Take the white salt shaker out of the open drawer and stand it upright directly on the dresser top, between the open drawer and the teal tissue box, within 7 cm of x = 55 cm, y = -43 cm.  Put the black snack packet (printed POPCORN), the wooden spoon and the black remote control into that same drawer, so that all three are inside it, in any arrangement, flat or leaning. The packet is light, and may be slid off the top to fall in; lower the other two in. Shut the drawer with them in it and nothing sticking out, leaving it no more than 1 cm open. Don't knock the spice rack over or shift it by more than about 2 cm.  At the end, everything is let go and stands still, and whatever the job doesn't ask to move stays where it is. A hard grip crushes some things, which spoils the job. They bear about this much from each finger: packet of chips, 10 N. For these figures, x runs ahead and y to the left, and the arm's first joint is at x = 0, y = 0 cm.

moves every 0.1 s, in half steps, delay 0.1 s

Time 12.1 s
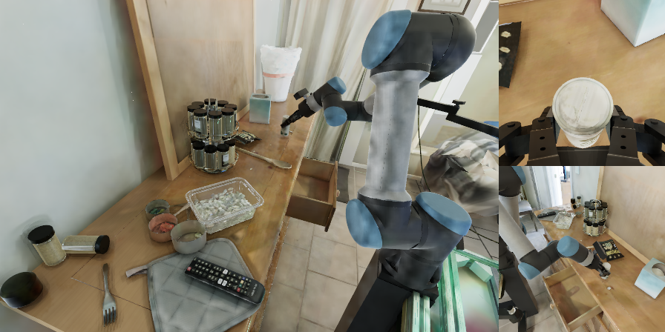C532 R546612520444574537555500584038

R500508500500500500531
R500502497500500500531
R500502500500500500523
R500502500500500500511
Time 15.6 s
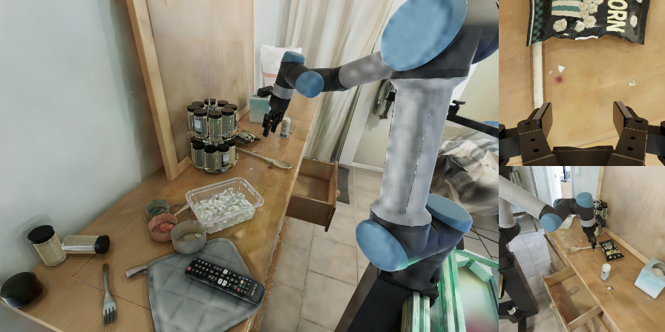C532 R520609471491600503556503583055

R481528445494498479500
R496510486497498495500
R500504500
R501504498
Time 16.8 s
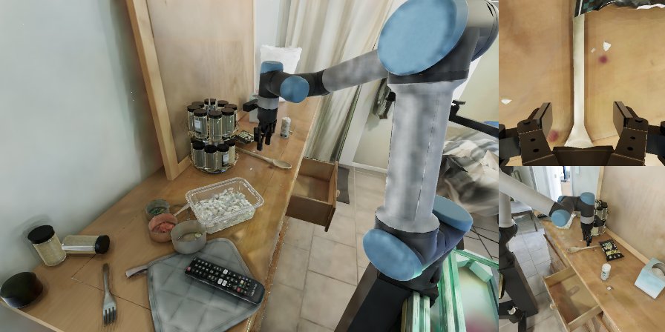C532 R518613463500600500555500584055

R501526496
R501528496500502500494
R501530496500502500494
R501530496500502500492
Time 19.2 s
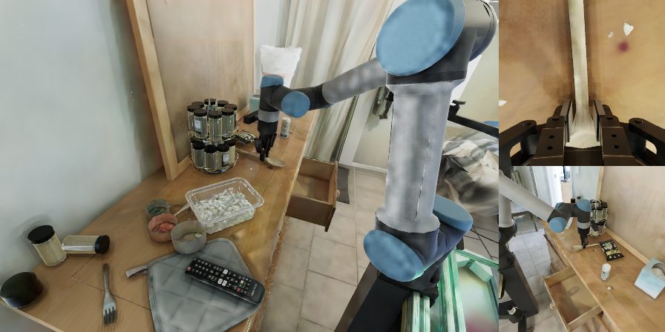C532 R519622458500600500556500583020

R503418484500502500490
R505390494500504500490
R522390505502516501490
R539408509500526503490
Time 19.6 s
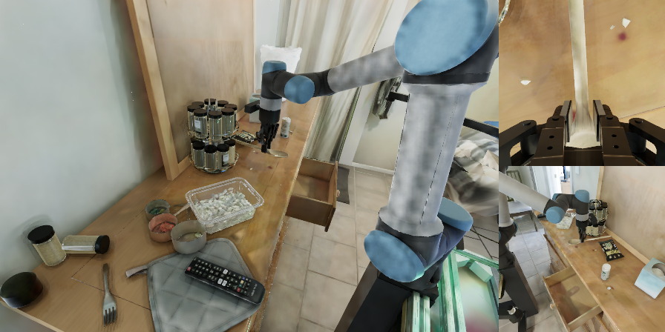C532 R520605455500600499559501581020

R541444511500526503490
R528464508500518503490
R512484505502508501490
R506490502
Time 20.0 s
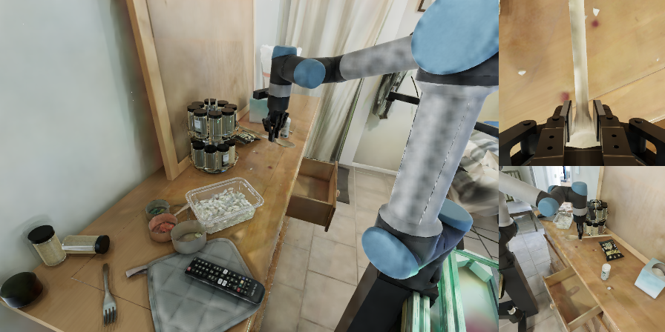C532 R526599456499600499569502573020

R502494501
R500494500
R500494500
R502494501
R502496501
hold
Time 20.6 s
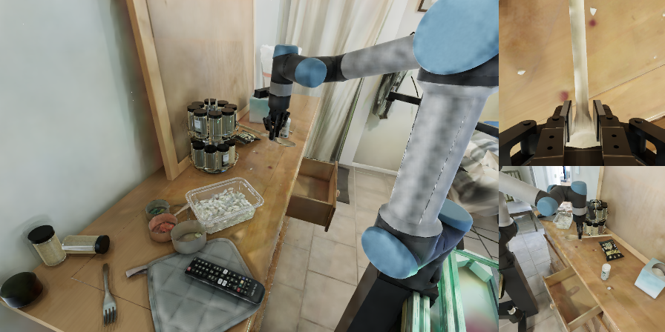C532 R526598456499600499569501572020

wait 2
R505498504502506501490
R521494510502518501490
R546488520500534503490
R572484527500552503490
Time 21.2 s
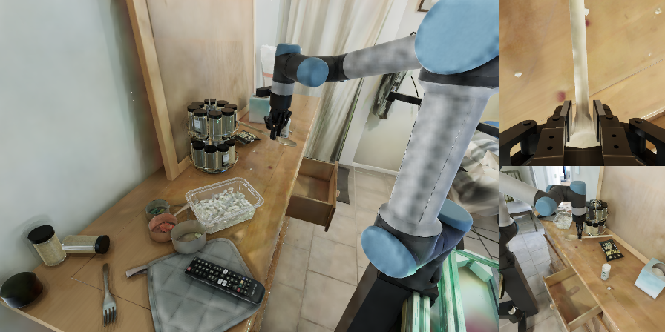C532 R529597458498600500576501566020

R591482532499566504490
R605480531500580506490
R616478530499586507490
R621478524499592507490
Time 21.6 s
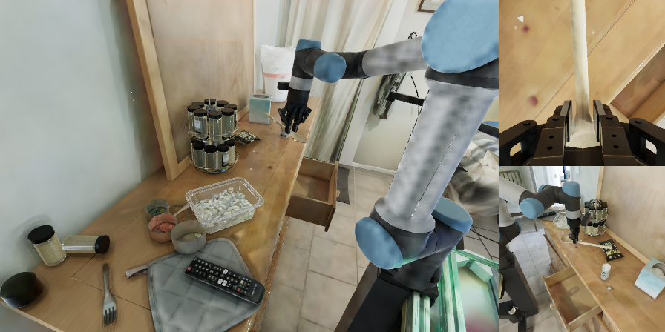C532 R545593463496600502595504531020

R621480518498592509490
R616482511498590509490
R608486505498584509490
R595488502499576507490
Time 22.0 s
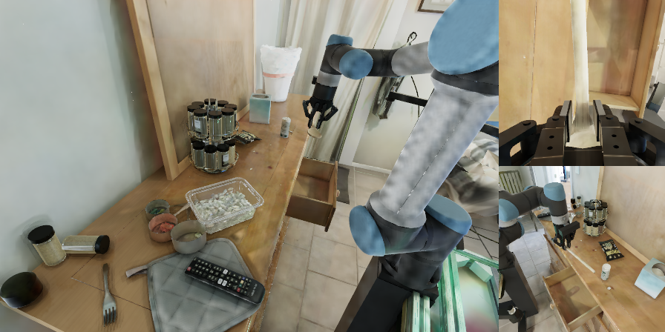C532 R569589467492600505594509468020

R578492498499564507490
R558494497499548504490
R537498497497530503490
R515502497499514502490
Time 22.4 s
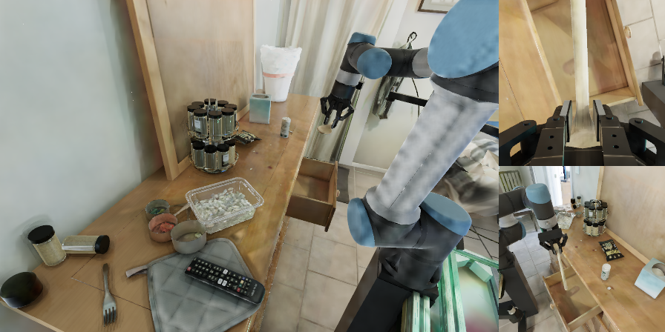C532 R581587467491599508579512439020

R505504497
R500504497
hold
R500504500
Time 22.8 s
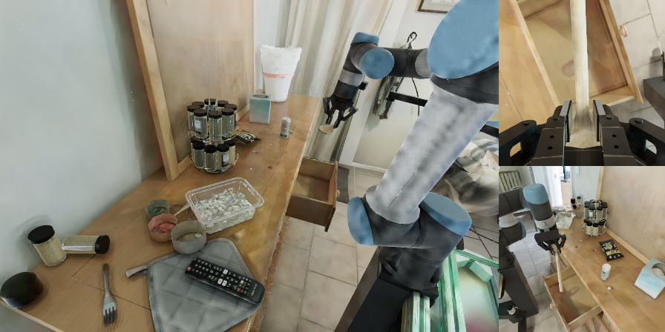C532 R581587466491599508577512438020

R500504500
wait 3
R499512504
R498542514
R498584527
R497624534
R495652530
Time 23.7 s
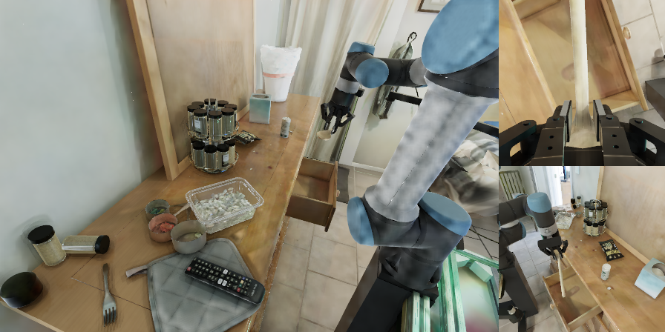C532 R581600471491599508577512438020

R495670519
R492676504
R492670488
R492654475
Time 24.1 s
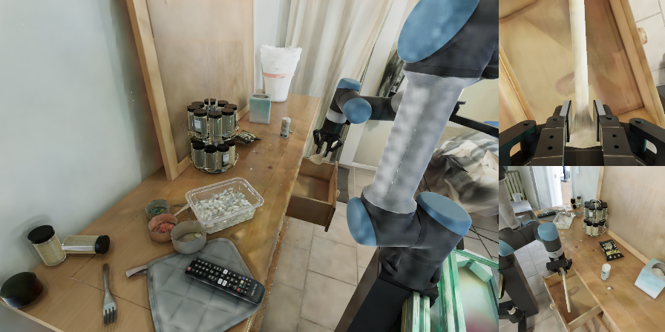C532 R580631473490599508577512438020

R495628469
R495596469
R495560478
R496528489
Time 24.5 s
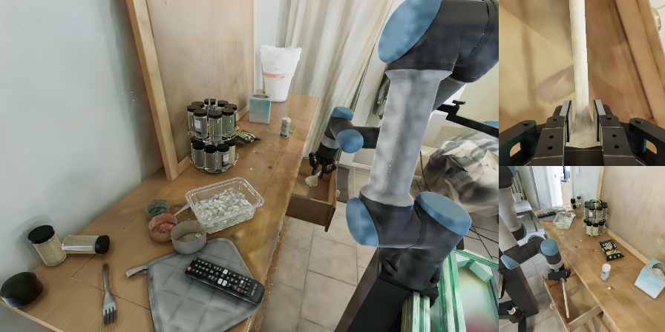C532 R580650467490599508577512438020

R498508496
hold
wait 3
R497508500
R496516502
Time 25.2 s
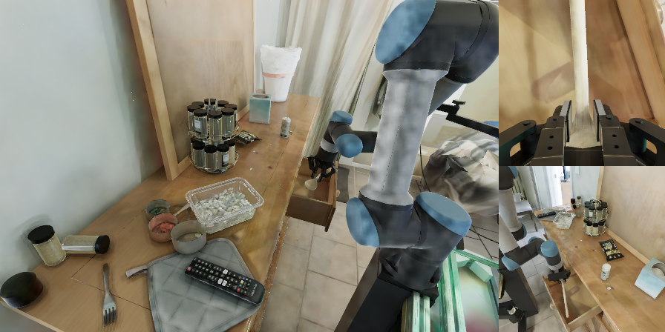C532 R579651467490599508577512438020

R495526503
R495530503
R493532502
R493532502
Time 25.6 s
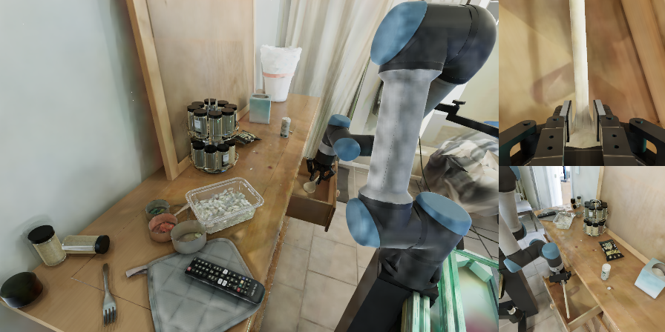C532 R578655467490599508577512438020

R494532500
R496532502
R494532500
R493534502
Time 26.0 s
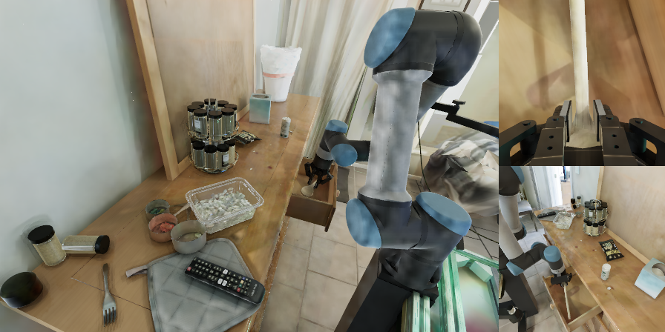C532 R577661468490599508577512438020

R493534502
R495532503
R495530503
R493532505
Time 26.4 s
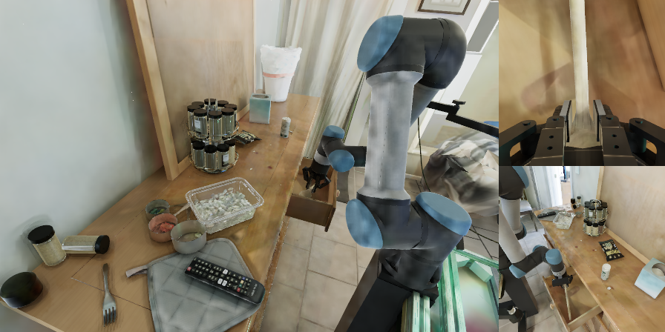C532 R576667468490599507577512438020

R493532505
R495532506
R495530506
R495532506
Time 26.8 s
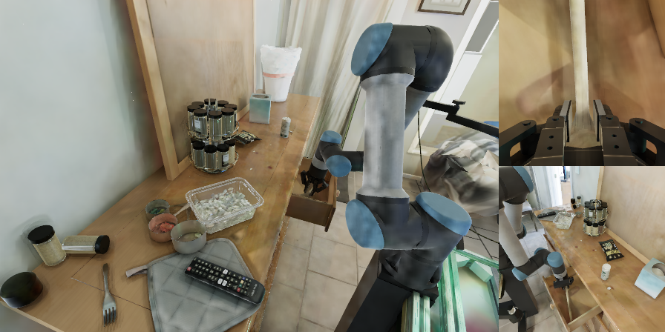C532 R575673468490599507577512438020

R493532505
R493532505
R493528505
R496526505
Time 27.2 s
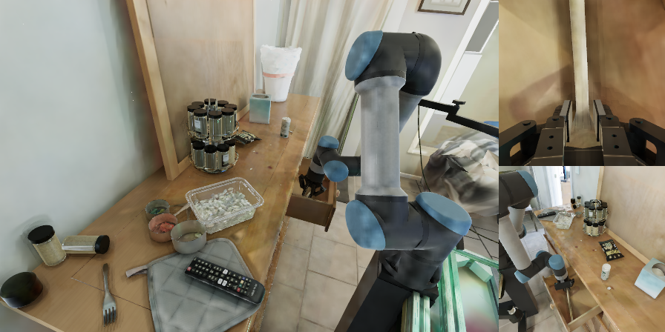C532 R574679469490599507577512438020

R497516503500500500519
R499506504500500500519
R499500504500500500519
R499500504500500500511
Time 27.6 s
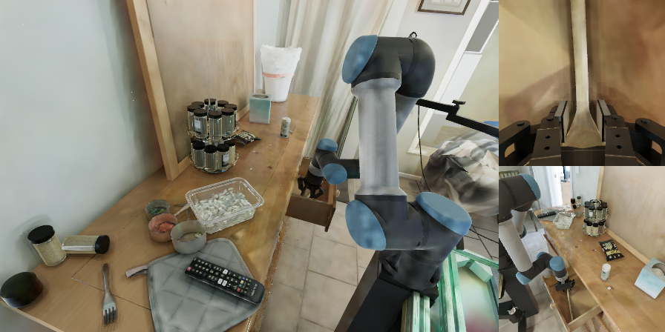C532 R573681469490599507577512438038

hold
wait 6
R504488498
R508474496
R519438493
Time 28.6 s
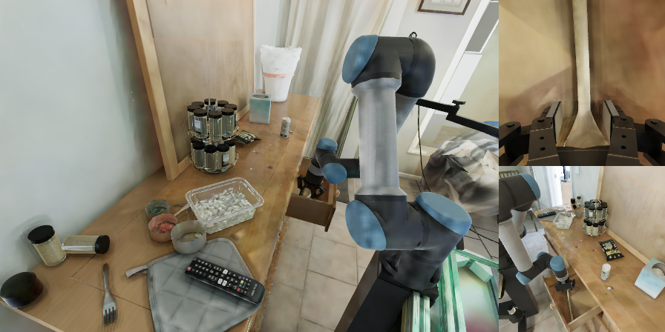C532 R574679469490599507577512438038

R529410490
R534382487
R536374486
R527370478
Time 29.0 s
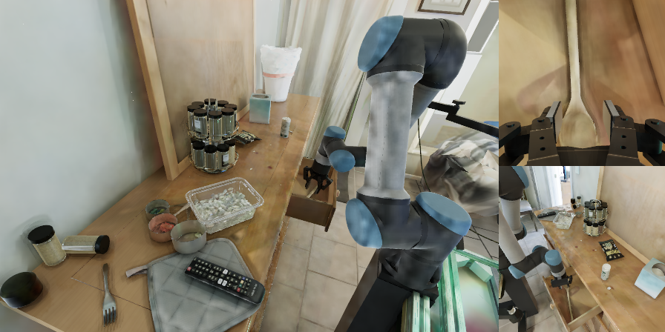C532 R579661467490599507577512438038

R518370473
R504370464501498498500
R497370461501496498500
R487376450500486497508
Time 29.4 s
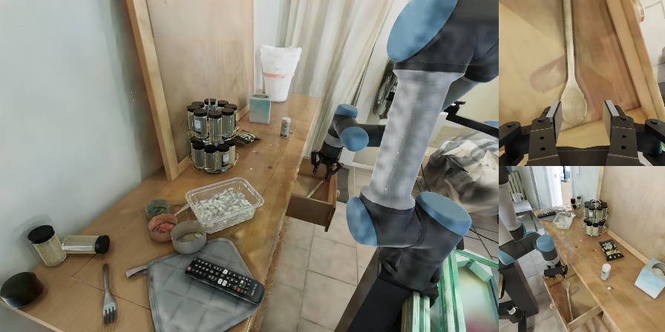C532 R580638461491599507578511438038

R482380443500476497508
R477390434498464493517
R474396431499460492510
R471402429498456490519
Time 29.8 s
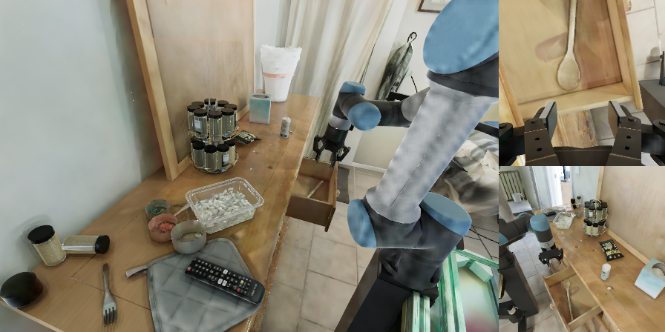C532 R577618449493600503589507454056

R470404427498456490511
R473410433496458492518
R475416437498460493509
R482438456500470494511
